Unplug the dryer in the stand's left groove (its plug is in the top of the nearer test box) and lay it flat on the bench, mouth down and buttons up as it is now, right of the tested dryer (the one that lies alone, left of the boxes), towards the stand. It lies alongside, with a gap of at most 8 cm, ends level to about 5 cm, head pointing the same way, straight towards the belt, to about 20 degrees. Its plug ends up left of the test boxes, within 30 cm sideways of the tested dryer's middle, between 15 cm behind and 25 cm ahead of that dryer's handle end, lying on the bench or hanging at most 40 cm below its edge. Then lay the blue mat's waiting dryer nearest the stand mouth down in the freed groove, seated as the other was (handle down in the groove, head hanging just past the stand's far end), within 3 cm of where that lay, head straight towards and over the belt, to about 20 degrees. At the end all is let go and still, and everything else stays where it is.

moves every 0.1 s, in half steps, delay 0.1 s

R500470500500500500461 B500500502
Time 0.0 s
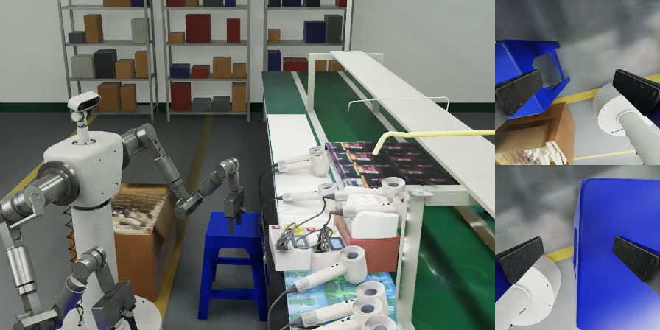C520 R399789617525597493470501405094e335772620 L481784818502600501473502404094e430758839 E500523

R504440501499498498461
R496416487499496498481
R487404477501492498500
R476408461501488498500e539440420
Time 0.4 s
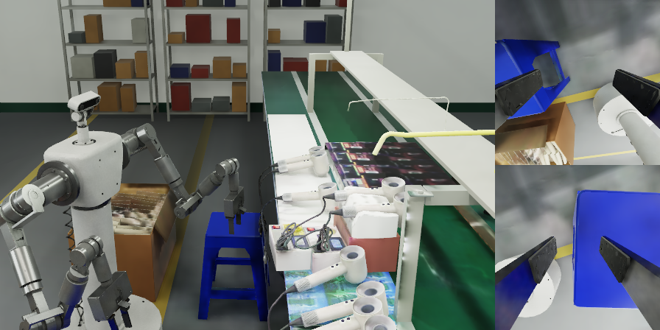C520 R397776615524597494472501404057e342766614 L481784819502600501473502404094e430758840 E500523

R464418450499486498500e492422369
R458422443498484499500
R456424442498482499500
R466438454499488498500
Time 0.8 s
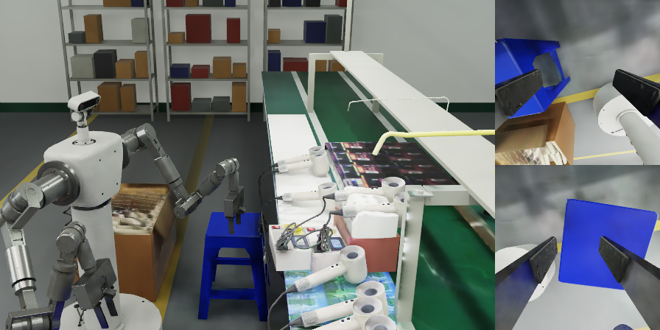C520 R388759605525597496482501402055e344752592 L481784819502600501473502404094e429758840 E500523

R475452466499492498500e471448438
R491474484
R501490496
R504496501
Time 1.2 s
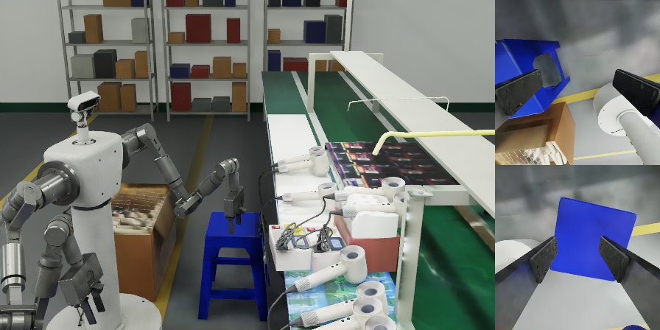C520 R383751599525597497487500401055e338743580 L481784819502600501473502404094e429758840 E500523

R505496503
R505496503
R505498503
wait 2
R494502495501498502500e493498496
R477510486504494507500e469498486
R452518472508492512500e437498477
R427522459509488516500e407492467
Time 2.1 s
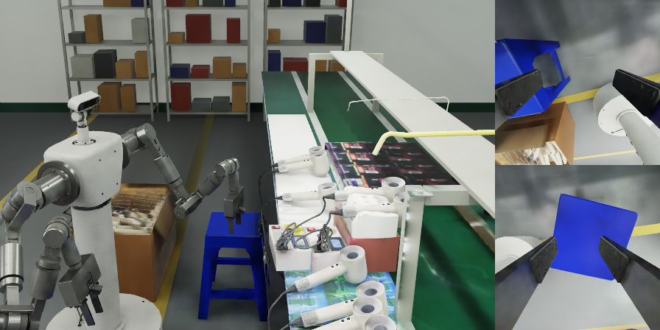C520 R380752597522598500490502400055e333742578 L481784819502600501473502404094e429758840 E500523

R406520448512486519500e382478459
R390512443514484521500e362462457
R378496440518484520500e352440458
R374474439520484517500e346414459
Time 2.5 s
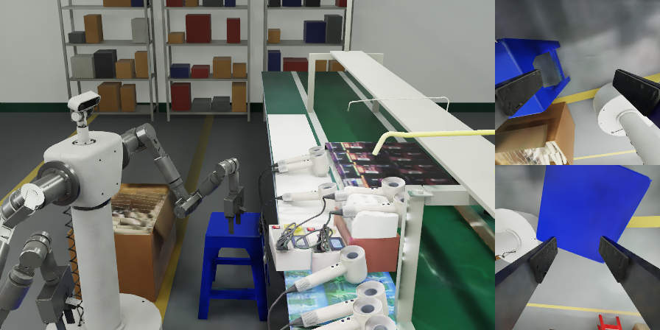C520 R360755586507599512502512401055e308735570 L481784819502600501473502404094e429758840 E500523

R378450440518484513500e352386464
R391426442517484508500e365362473
R411402447515484502500e386342481
R437382454512484499500e414324490
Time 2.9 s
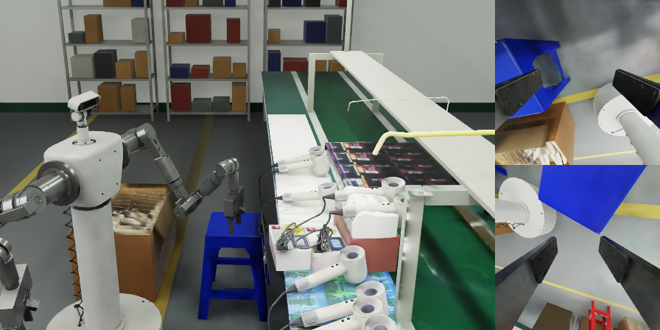C520 R335742574498596527515527405055e279710564 L481784819502600501473502404094e429758840 E500523

R466370462507482496500e445316497
R496368472504480493500e476316503
R522364477500480487500e500324513
R545372489499478488500e526338517
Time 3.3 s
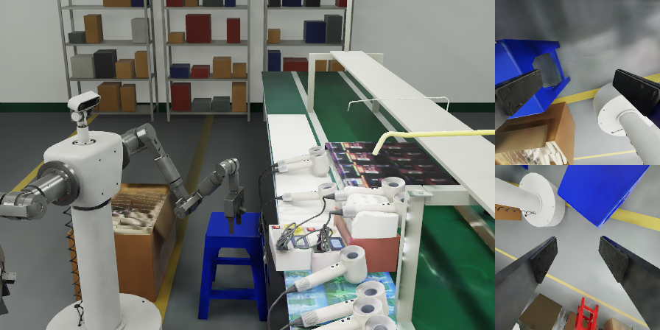C520 R330714566499595532531531410055e268673564 L481784819502600501473502404094e430758839 E500523

R560386499497478488500e543360519
R568406505497480488500e552386520
R563426508497482490500e549410519
R550448508496486495500e542436515
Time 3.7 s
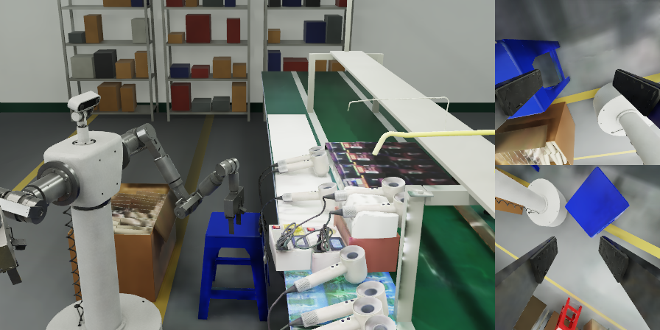C520 R345690566503595531549526417055e276644568 L481784819502600501473502404094e430758840 E500523

R531472507499492496500e526466509
R511490503e509488503
hold
hold
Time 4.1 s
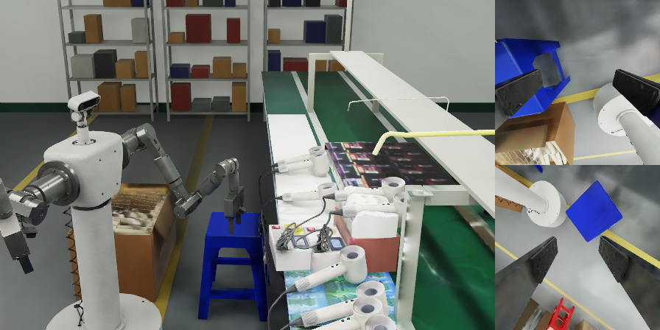C520 R349686567504595531553524419055e281638569 L481784819502600501473502404094e429758840 E500523

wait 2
B504502505
B509504510
B513506515
B516508517
B517509519
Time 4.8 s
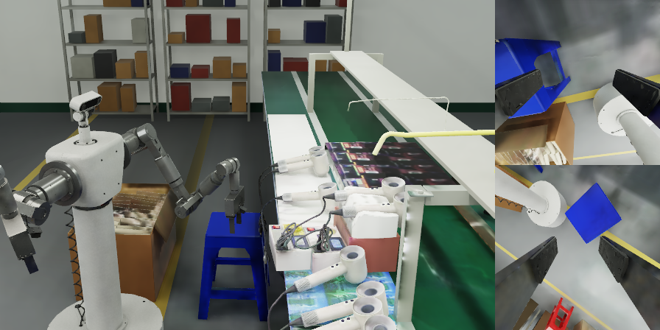C520 R354686568503595531554524420055e285638569 L482784821502600501475502403094e430758841 E500523

B517509519
B517509519
B517509519
B517509519
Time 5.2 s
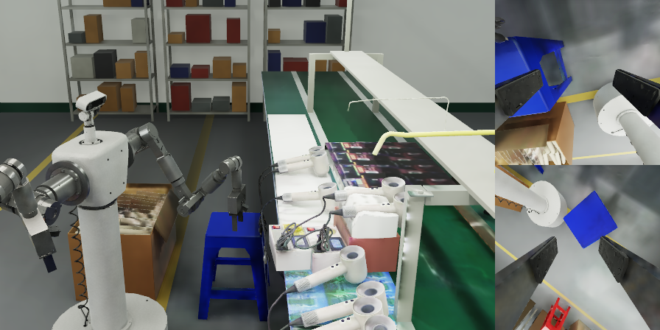C520 R366686569502595531557524422055e297638568 L484784827502600501478502402094e432758845 E500523

B517509519
B517509520
B517509519
B517508519
